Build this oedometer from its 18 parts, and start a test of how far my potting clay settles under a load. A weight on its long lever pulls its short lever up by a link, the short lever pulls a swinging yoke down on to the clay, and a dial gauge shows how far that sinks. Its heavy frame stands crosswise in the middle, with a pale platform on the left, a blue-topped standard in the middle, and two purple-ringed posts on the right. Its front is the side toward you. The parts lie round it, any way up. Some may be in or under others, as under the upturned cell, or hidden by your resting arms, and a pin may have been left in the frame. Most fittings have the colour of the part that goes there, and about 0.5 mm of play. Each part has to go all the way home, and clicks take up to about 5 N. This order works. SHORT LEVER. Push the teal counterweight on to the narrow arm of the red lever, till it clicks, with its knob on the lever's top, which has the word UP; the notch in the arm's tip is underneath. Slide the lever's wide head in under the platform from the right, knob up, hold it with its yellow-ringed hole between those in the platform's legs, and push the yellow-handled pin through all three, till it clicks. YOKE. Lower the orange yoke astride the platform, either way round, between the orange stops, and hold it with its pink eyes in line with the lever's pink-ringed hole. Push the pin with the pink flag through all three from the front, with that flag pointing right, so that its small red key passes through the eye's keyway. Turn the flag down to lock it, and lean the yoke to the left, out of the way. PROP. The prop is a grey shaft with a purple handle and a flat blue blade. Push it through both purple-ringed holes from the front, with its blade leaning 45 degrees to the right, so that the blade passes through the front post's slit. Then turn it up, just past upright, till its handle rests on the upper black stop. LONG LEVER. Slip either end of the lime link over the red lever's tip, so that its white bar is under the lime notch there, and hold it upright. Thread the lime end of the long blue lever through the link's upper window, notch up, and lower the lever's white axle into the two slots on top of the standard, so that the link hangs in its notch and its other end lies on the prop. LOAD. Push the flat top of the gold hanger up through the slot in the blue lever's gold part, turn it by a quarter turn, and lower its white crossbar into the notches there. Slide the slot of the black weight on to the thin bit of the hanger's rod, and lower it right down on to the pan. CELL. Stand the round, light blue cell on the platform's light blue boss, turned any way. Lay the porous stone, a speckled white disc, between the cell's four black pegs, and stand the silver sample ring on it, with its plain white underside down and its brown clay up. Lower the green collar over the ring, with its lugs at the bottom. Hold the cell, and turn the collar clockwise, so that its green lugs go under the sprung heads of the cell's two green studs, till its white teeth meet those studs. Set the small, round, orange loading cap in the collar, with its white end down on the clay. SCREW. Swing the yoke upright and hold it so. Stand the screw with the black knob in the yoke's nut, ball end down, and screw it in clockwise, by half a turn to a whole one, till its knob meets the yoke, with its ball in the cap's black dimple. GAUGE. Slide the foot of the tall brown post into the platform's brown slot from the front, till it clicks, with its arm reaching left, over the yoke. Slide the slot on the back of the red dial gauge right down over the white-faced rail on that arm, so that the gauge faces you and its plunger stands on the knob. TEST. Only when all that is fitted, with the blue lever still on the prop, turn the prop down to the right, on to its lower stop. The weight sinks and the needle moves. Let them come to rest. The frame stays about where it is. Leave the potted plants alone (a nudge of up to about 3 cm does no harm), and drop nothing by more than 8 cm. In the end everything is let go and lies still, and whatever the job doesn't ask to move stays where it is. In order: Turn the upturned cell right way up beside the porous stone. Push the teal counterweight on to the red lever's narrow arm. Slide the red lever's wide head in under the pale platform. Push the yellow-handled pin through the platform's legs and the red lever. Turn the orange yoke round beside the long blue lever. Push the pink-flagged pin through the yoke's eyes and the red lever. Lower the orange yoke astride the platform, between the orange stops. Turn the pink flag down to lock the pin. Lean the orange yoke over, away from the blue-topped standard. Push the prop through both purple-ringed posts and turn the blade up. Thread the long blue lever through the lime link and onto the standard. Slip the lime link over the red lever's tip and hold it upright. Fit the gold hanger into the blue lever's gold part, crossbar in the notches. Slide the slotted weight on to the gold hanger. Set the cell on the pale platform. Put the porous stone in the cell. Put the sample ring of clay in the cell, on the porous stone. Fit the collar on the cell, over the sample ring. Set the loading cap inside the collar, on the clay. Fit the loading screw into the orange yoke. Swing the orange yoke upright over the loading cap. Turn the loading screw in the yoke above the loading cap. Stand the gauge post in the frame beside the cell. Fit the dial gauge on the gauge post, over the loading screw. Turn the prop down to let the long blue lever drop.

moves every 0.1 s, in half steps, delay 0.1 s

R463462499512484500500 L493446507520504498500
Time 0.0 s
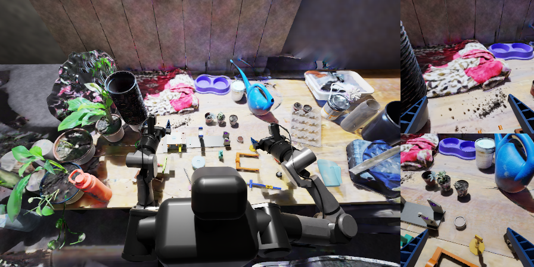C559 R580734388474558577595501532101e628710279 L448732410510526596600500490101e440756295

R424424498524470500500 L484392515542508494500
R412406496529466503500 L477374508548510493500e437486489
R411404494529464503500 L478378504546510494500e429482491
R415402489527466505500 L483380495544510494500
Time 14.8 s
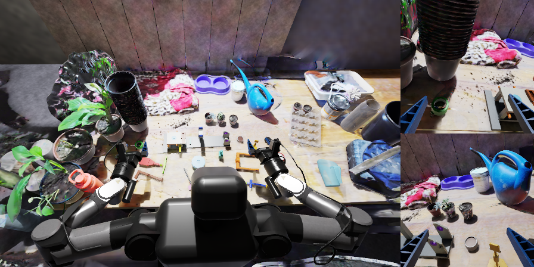C559 R578740386476526594596520520101e631691273 L420741378506529595597476502101e385688262

hold
hold
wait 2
R527490538496520501500 L470496536490480500500
R552482574491538504500 L440494572480460502500
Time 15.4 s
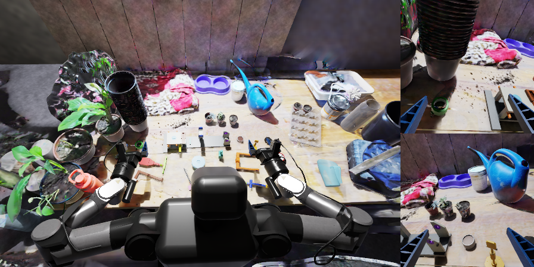C559 R580741387480527594597520515101e631690275 L419742379503531595597474506101e385687264

R529490570477530498500 L478504559465474510500
R504504552467522496500 L512526534447484508500e503530581
R472512524460508493500 L560526507436504508500e507524580
R443516502454496494500 L596526482430522507500e512524585
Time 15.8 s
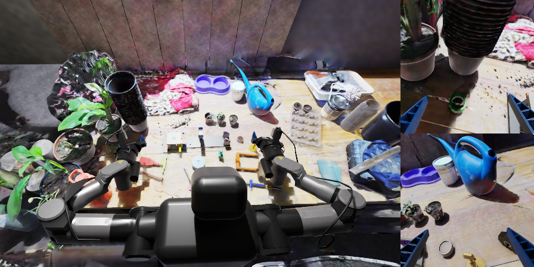C559 R587744396501548588598517490101e630689290 L414745387486552584595483526101e385684280

R431508480456486492500 L618514456432538508500e514514577
R429500468460478491500 L623502439436546508500e518512574
R432496454462472491500 L607484429449548507500
R435494445464470490500 L583474434460544505500
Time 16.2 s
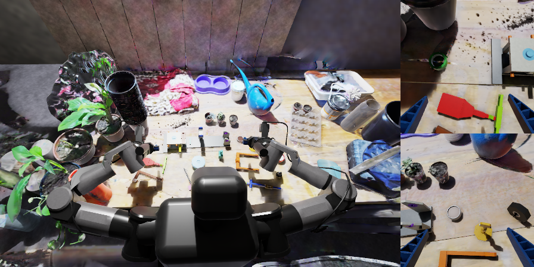C559 R575749389497575566600506497101e626691302 L434749376498583555600498506101e387688293

R442488438465468488500 L540484464478524504500
R443482433466466490500 L511492496496506501500
R465484466483480495500
R485492497
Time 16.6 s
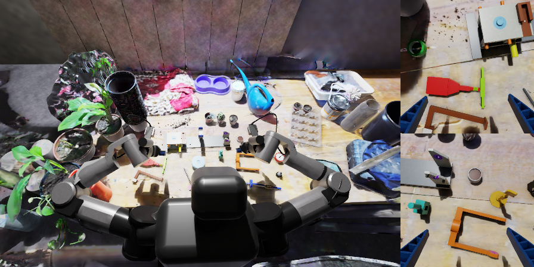C559 R565747376492590543598500518101e622690309 L442747370504590544600500491101e390688299

hold
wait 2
R488480543506492519500 L544524498496510501500
R478460588511486537500 L591546497492522503500
R484464546498488545500 L619556496490528502493
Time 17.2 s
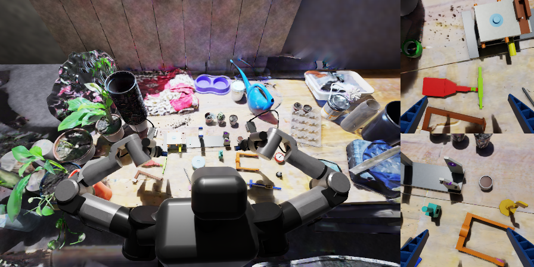C559 R561744382481587545596508525101e623690309 L447750369505591541599501486101e392692304

R473478485483482550500 L617554497490526502493
R474470446480478548500 L615554495490526502500
R468458425482476546500 L613554497490526502500
R503460430500474531500 L611554498491526504500
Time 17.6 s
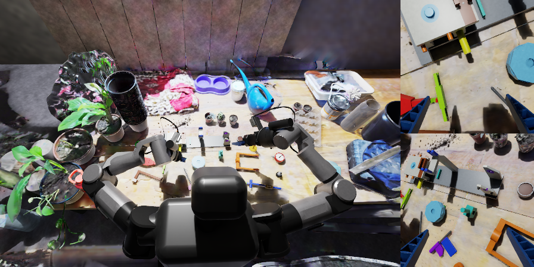C559 R553736377444577530581544538101e626690302 L471762369511594533594501467095e406704320

R538470442519474517500 L613554495491526504500
R583508485526492489500 L613554495491528504500
R612540520529508470500 L613554495491528504500
R620542533528514464500 L567532498494514501500
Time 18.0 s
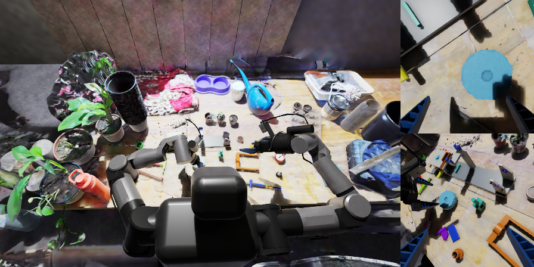C559 R563732371438571533574539555101e630687288 L494773368514596524586501449095e423711331

R616534533526518465500 L520508498
R618524531524518463500
R617518527522518465500
R568510514511512482500
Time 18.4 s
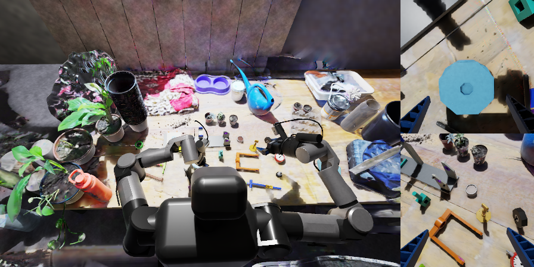C559 R589738378464576554586505550101e631692280 L500776367514597521584500446095e429713334

R514504501
R500500500
hold
hold
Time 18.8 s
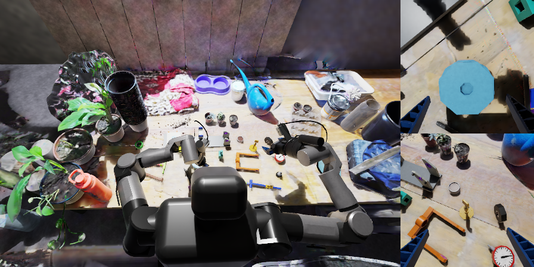C559 R594739379470576557588500547101e631693277 L500776367514597522584500446095e430713334

L505518507
L508536513498500502500
L507542507
L507536503
L504528501
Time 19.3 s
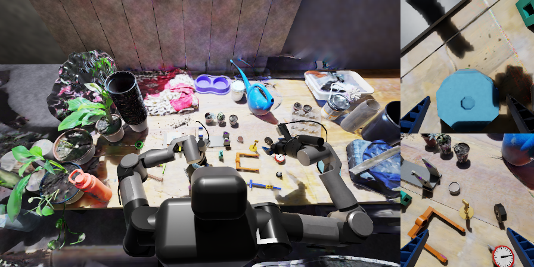C559 R594739379470577557588500547101e631693277 L501781370513597522584501446095e432715334

L502522500
L502512498498502500460
L501508496498502500460
L501504496498500500460
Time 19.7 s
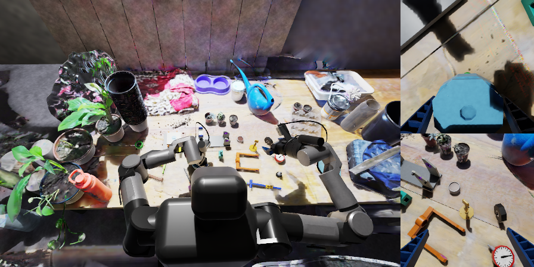C559 R594739379470577557588500547101e631693277 L501785371513597521584501446079e433717333

L502504498498500500460
L501504496498500500460
L499504496498500500460
L499498496
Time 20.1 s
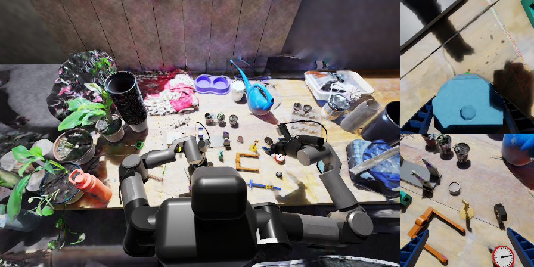C559 R594739379470577557588500547101e631693277 L502785371513597521584500446078e433717334

L499492496
L500478498
L502462502
L503448504
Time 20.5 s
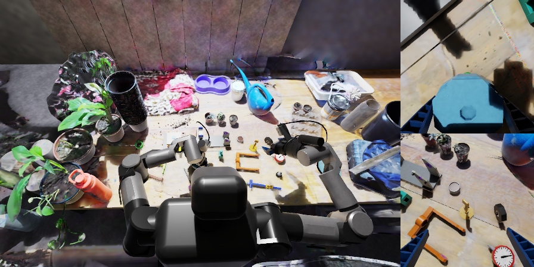C559 R594739379470577557588500547101e631693277 L501782370513597519584500446078e433715334

L501442504
L501464506
L501486504
hold
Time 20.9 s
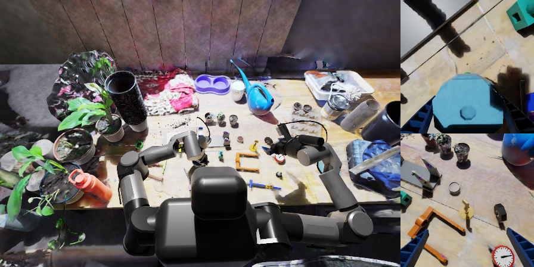C559 R594739379470577557588500547101e631693278 L502774370513597520584500446078e432712335

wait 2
R475500495491508520500 L502464502498492480490
R450500491481516542500 L506430501495486460490
R444500492476518547500 L503416504494482454490
R444500494476520547500 L502418500492480455490
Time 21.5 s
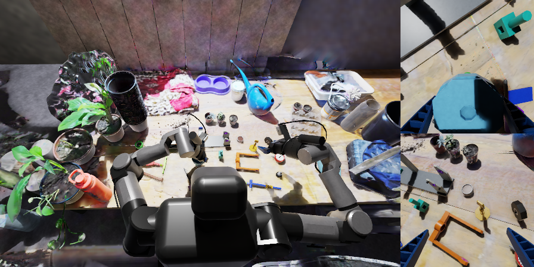C559 R587739378459575552589522539101e631694279 L503765370529594519586483451078e425711332

R444500494476518547500 L502418502494482454490
R444500492474518547500 L502418502494482454490
R444500494472518546500 L502418502492482455490
R442500492472516546500 L502418502492482457490
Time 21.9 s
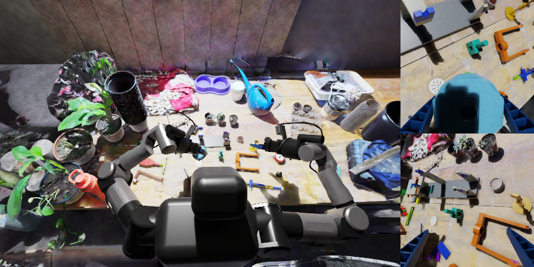C559 R575739376441566545579558519101e631697281 L504747369557580519580452464078e414712325

R442500492470514546493 L498454502495488474490
R440500493468514547493 L498488500501496494490e496514491
R440500493468514545495
R439500491468512545500
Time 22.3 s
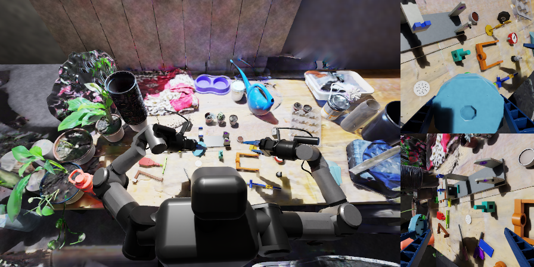C559 R562739374425553539556583494095e629703284 L504739370566572521574440471078e409714321

R439500491465510543500
R440500493463510543500
R440498493463508543500
R439500491461506542500
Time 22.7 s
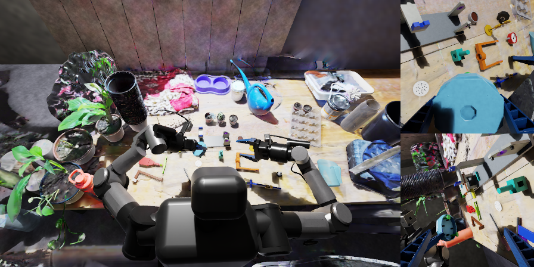C559 R550739372413537534526591467094e627712286 L504739370566572521574440471078e410715321

R437500491459504540500
R437500491459504540500
R437498491458504538500
R437500491458502538500
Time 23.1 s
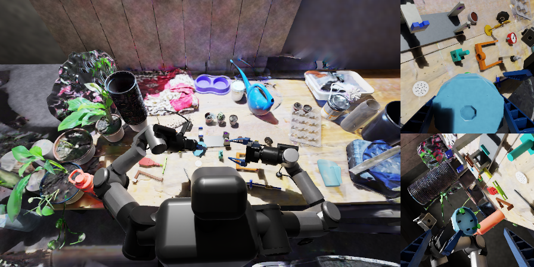C559 R537739370406520529498579439094e622722288 L504739370566572522574440471078e410715321

R437500489458498536500
R437500489454498537500
R437498491454496535500
R435500490453494533500
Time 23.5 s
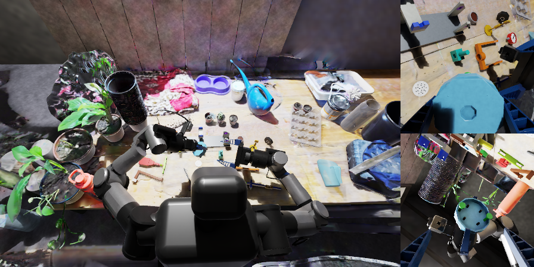C559 R525739368403503525480552417094e616731290 L504739370566572522574440471078e410715321

R435500492453494531500
R435500490453494531500
R460498493475496519500
R485498497495498505500
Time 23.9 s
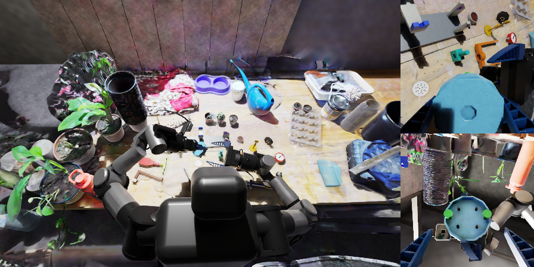C559 R513739366403490523476517405094e610738292 L504739370566572522574440471078e410715321

hold
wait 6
R481498506
R467496510
R465492509
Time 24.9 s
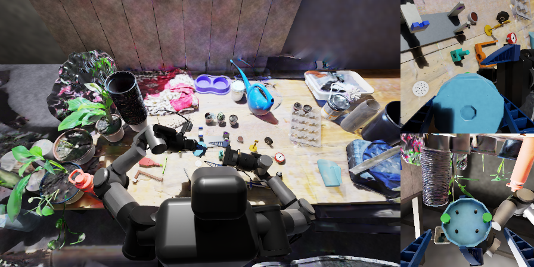C559 R510739367403489523476516404094e608739293 L504739370566572522574440471078e410715321

R478494504
R482496503
R482498503
R482496503
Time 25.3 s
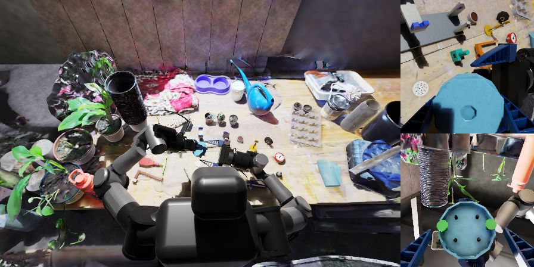C559 R505738368403489523476516404094e606740296 L504739370566572522574440471078e410715321

R484498503
R484498503
R486498503
R489498504
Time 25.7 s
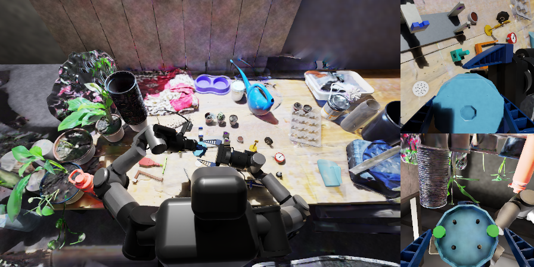C559 R502737368403489523476516404094e604741297 L504739370566572522574440471078e410715321

R489498504
R492500501502500500460
R498500500502500500460
R500500500500500500460
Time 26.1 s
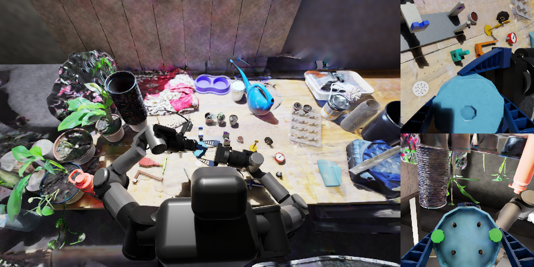C559 R500737369403489523476517404079e603741298 L504739369566572521574440471078e410715321

R500500500500500500460
R500500500500500500460
R500500500500500500460
hold
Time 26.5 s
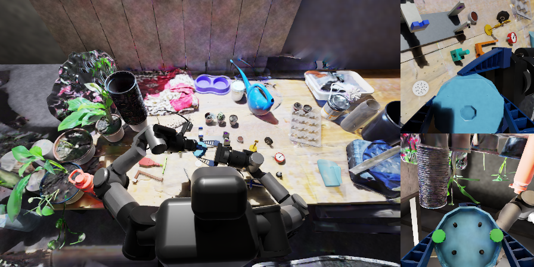C559 R500737369403489523476517404078e603741298 L504739369566572521574440471078e410715321

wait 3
L498500500500500500514
L500500500500500500513
L500500500500500500510
hold
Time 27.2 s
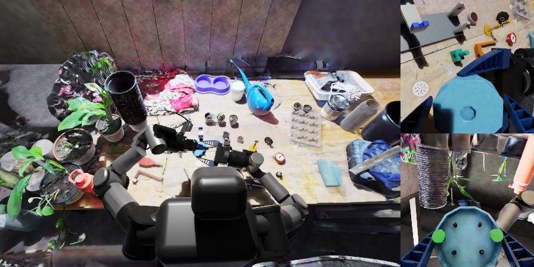C559 R500737369403489523476517404078e603741298 L504739370567571522574440471089e410715321

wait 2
L491494498
L485486495
L470470491
L459456487
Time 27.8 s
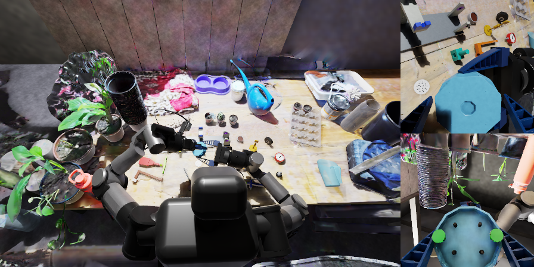C559 R500737369403489523476517404078e603741298 L502737369567571521574439471089e408714320

L472470493
L491492498
hold
hold
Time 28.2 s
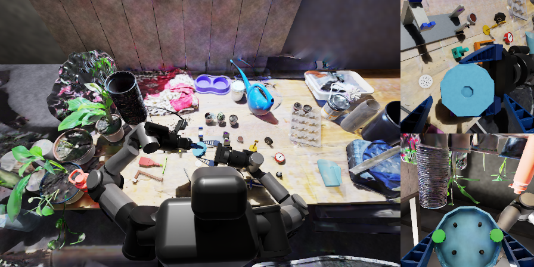C559 R500737369403489523476517404078e603741299 L498732368567571522574440471089e405711318

hold
R495498495520492488490 L449496501506500509500
R490496490541484478490 L399492502513498516500
R495506497550482472490 L379488506518494519500
R500520502549484471490 L380492502518496519500
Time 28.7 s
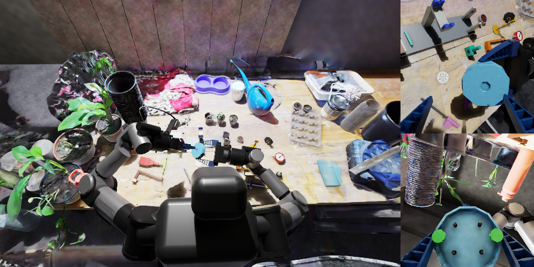C559 R499738367401495513486537408078e603739303 L484731368561575527579448467089e399707312

R501528508549484471490 L382494501518496519500
R501532506550482472490 L380498502516496519500
R501532506548484473490 L380504502516496519500
R501532506548484473490 L379510504516494519500
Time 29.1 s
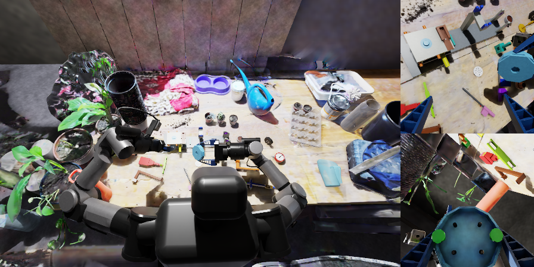C559 R499744367401513502507568427078e602735311 L460730368549578538586464462089e390702297

R503532506547482471490 L380518502516494519500
R503532508547482471490 L382524501517496517500
R503532506548482473490 L382528501517496517500e496540436
R503532504548484473490 L382532501515494517500
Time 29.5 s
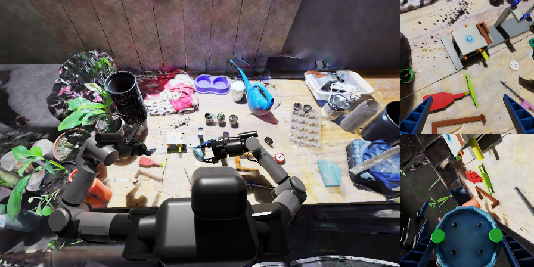C559 R499751368406533498531585458078e601731316 L435733369537579549590483460089e386703282

R503532504550484472490 L382532501515494517500
R503532504550482472490 L382532501515494517500
R503532504547482471490 L431518501510494508500
R501532506547482471490 L480506500
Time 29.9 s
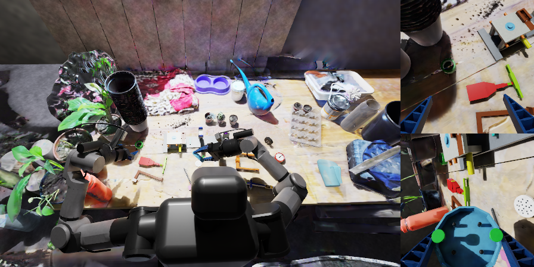C559 R499759369415552502552585494078e601728319 L412739369525577559592499461089e387711272

R501530504550482472490
R503530504550482472490
R502532502548482473490
R503532504548482473490
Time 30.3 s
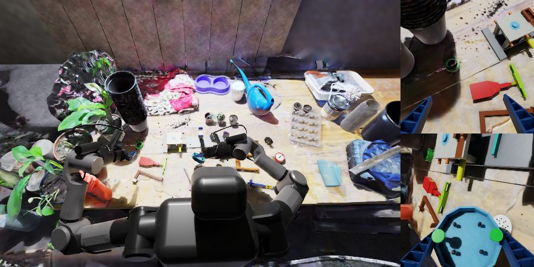C559 R500766370426566514567568530078e602725320 L411739369525576560593499462089e387712271

R502532502548482473490
R500530502548482473490
R500530500548482473490
R498532498548482473490
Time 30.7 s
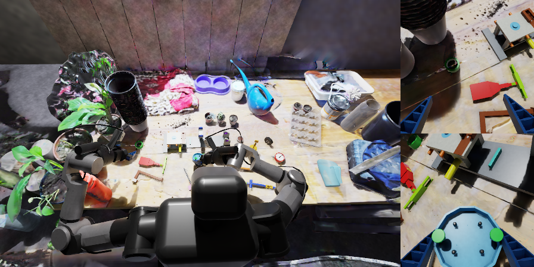C559 R500773372438572531572537559078e601726320 L411739369525576560593499463089e387712271

R497534494546482473490
R497536494544482472490
R499542492523488483490
R496548491504496497490
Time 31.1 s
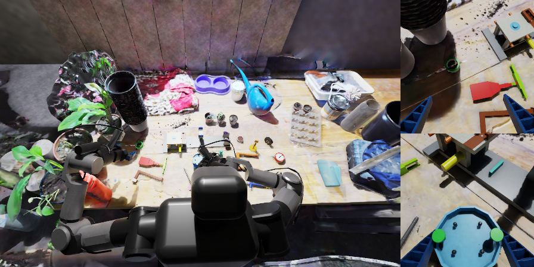C559 R500779372447570547567501574078e599731318 L411739369525576560593499463089e387712271

R504532499
R502512500
R504506499
R504506499
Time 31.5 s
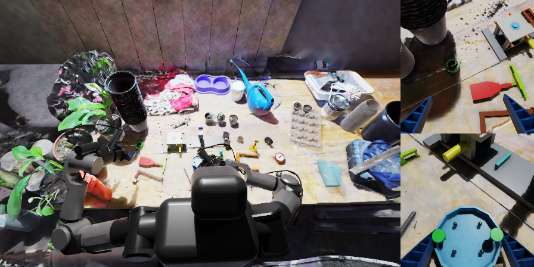C559 R500784372446570548567500575078e598733317 L411739369525576560593499462089e387712271

R504506499
R504506499
R504506499
R504506499
R504508499
R504512499
R504516499
R506520499
R500500500500500500490
R500500500
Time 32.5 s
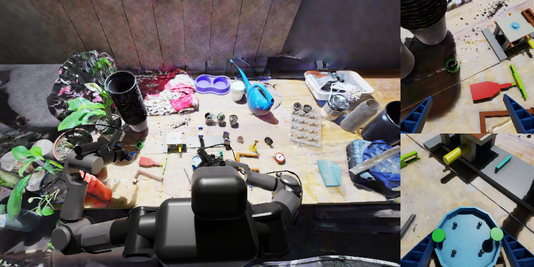C559 R499784372445568548566500575078e598733316 L411739369525576560593499462089e387712271

hold
hold
hold
R502502500500500500515
